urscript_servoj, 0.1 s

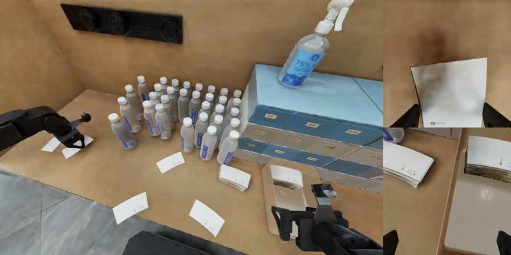R joints -27 61 13 -129 -62 -28 88, 489 -314 146, 56 14 -82, 25 -97 0, 94. L joints 96 -70 -113 74 93 -16 -74, 540 510 44, 0 0 -100, -33 -94 0, 59. Torso joints 120. Base. Camera 363 -52 571, 61 15 -78, 27 -96 3
servoj([-0.4722, 1.0607, 0.2245, -2.2599, -1.0829, -0.4845, 1.5403]) # right
rq_move(14) # right
servoj([1.6812, -1.2158, -1.9691, 1.2842, 1.6162, -0.2846, -1.2888]) # left
rq_move(104) # left
set_torso([0.120])
set_base([0.000, 0.000, 0.0000])

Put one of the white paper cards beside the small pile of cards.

servoj([1.6688, -1.2144, -1.9691, 1.2386, 1.6162, -0.3335, -1.2731]) # left
rq_move(117) # left
set_base([0.000, 0.000, 0.0002])
